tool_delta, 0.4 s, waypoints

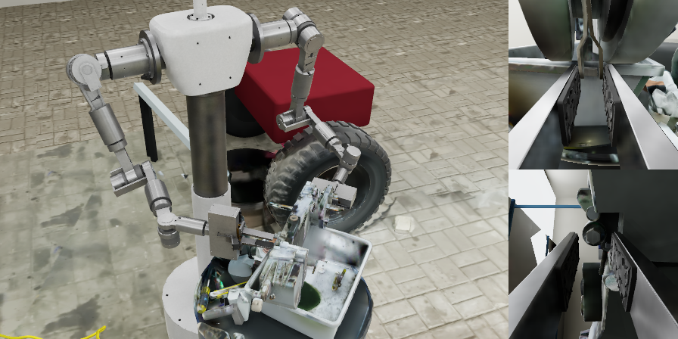R 42 986 1080, 96 0 -28, 0 100 -1, 23. L 232 1132 1379, -40 0 -91, -91 -2 40, 16. Camera 1254, 0 57 83, 100 0 0

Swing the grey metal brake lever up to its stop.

R500500500499500501499 L513500464500500500496
